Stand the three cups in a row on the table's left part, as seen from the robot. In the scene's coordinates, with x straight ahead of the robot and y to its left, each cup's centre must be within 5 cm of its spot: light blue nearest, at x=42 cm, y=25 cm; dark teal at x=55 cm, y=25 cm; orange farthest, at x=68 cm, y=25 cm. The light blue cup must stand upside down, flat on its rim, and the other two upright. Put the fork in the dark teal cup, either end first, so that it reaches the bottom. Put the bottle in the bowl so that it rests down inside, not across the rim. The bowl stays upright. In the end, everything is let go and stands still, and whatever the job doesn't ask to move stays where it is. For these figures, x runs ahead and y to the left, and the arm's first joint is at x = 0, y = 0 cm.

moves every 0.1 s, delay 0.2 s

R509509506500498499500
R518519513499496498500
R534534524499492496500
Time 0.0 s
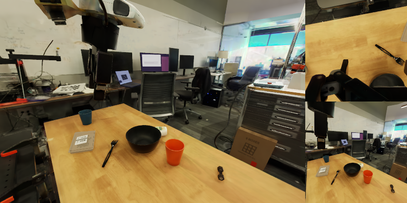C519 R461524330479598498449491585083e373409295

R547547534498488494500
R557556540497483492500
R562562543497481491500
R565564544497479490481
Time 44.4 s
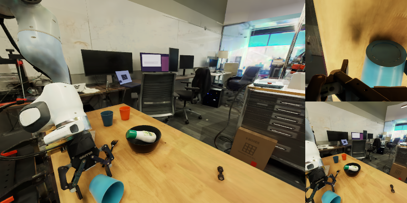C519 R458596322542582462565502576083e386454367

R514496501490496486500e386584519
R515494502491495488500e401574506
R515492500491497486500
R515492497490498485500
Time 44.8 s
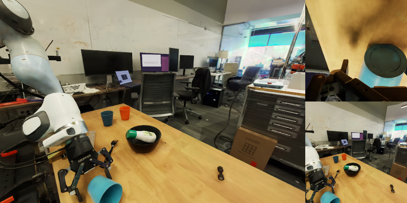C519 R458598322551573454565502576083e360475377

R518494493491498486500
R522496490492498487500
R520495492495498491500
R512498493496499494500e499517498
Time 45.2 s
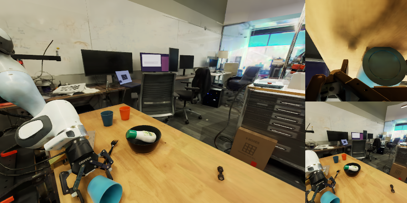C519 R460599321558564450564502577083e338493375

R505497495497499496500
R500497498498498497500
R500500500500500500500
R500500500
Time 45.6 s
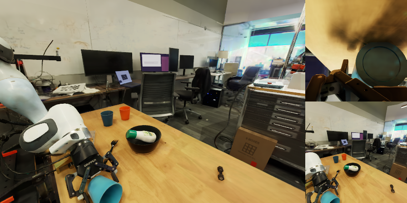C519 R465599320561560448565501576083e337501374

hold
R500498501
R500497501
R500497501
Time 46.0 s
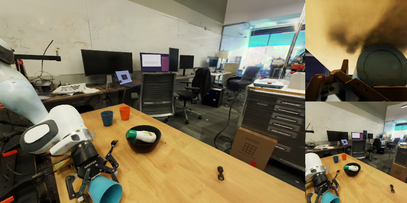C519 R465600319560560447565502576083e337502374

R500496501
R499496502
R499495502501499501500
R499495503502498502500e520476509
R498494503503498503500e529468512
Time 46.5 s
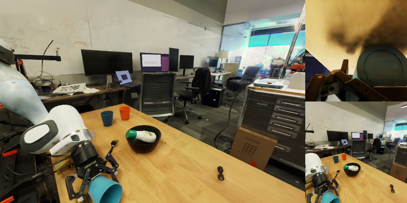C519 R465600319560560447565501576083e337501374

R496495503504499504500
R494495503505499506500
R493495505505499506500
R492495506505500506500e556445510
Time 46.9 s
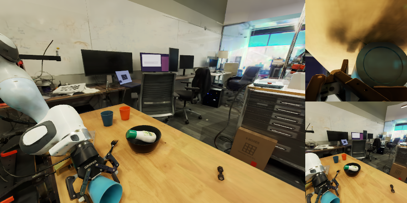C519 R466599319561560449563500577083e342498376

R493495508505500506500
R492495508505499506500
R490494506506500506500e569441496
R490494506505499506500e564444492
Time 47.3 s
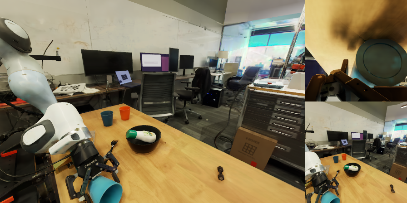C519 R466599319560564452563500578083e356488379

R492494506505499507500
R494492507505499506500
R494493507504499505500e525466490
R493494506502498504500e511476493
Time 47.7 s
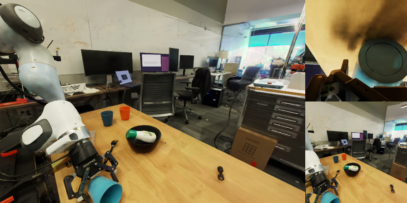C519 R465599319558567454563499578083e371477379

R491495506501498504500
R491497505500498503500
R494497503500498502500
R497497502
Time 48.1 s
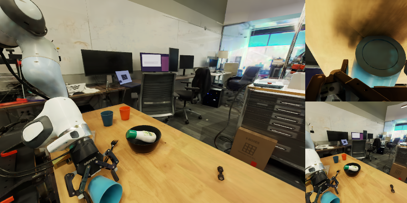C519 R464598320556570456563498578083e377472377

R499498501
hold
hold
R502501499
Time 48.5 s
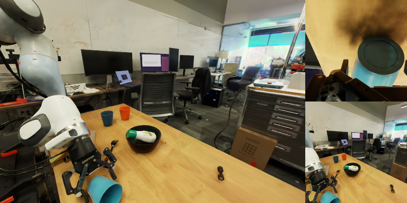C519 R463597321556571457561500579083e377470376

R502501499
R502501499
R502501499
R502501499
R502501499
R502501499
R502503499
R503505498
R503505499
R503505499
R502505500500500499460
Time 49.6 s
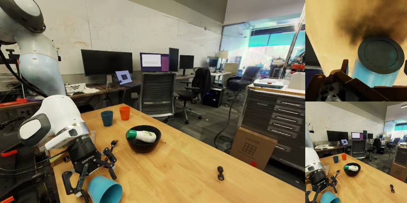C519 R463597321556571457562500579083e377469376

R502504501500500499460
R501504502500500499460
R501504502500500499460
R501504501500500499460
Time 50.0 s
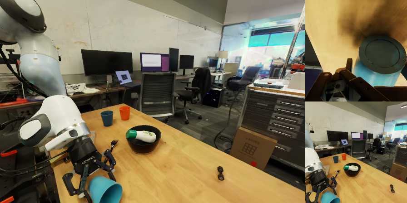C519 R463597320555571456562500579069e378469376

R501504501500500499460
R500504501500500500460
R500504501
R499504501
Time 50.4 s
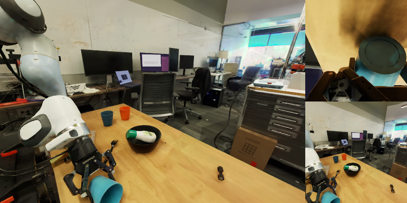C519 R464597321556570457562500579065e378470376

R499504501
R499504501
R499490501
R499476501
R495466506503501503490
R490459510504501506490
R483463514505501509490
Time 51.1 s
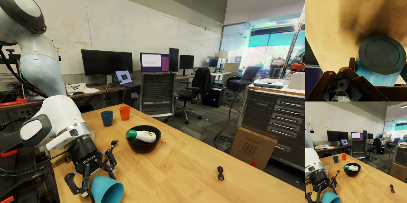C519 R465596321557570457561499579065e376469376

R478468516506501510490
R472476521507501511490
R469481522507501511490e441471484
R460484535511503516490
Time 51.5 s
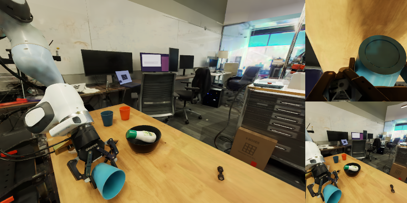C519 R464588326554573459562498578065e365464375

R452486547515504520490
R444486560520506525490
R437486567525507530490
R434487570529508534490e531407443
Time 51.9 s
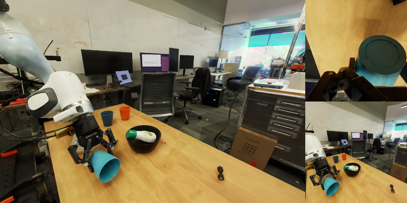C519 R457586338544583465563499577065e350458371

R433487572532508536490
R433486576536509538490
R434483581538508539490
R437481585540507538490
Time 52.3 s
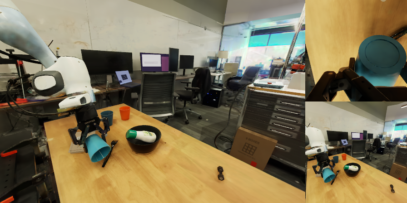C519 R441585359518597483569500573065e350442362

R439479588541507536490
R440478589541506533490e550476470
R442478588539506530490e541488483
R444479586537505526490
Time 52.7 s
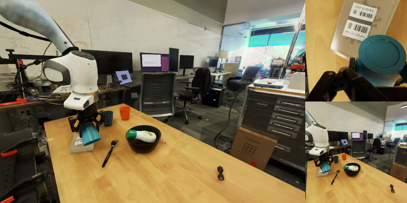C519 R424583382482597517575502566065e365429352

R446479585534505524490
R450488579530504519490
R455500573525504516490
R470518550518502511490
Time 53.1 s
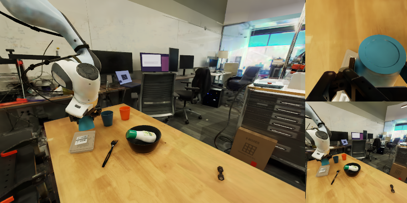C519 R407579407459576550579502561065e374430352

R483531530513501507490
R496532514508501503490e515534526
R503527507506501501490e515527519
R505516506505501500490
